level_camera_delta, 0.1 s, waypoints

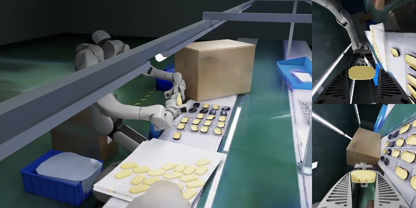R 135 620 1759, 29 -1 96, 28 96 -7, 69. L 132 629 1800, -9 -4 -99, 26 96 -6, 87. Camera 803, 0 34 94, 100 0 0

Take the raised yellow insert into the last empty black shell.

R500500500500500500490 L500495498499500501501
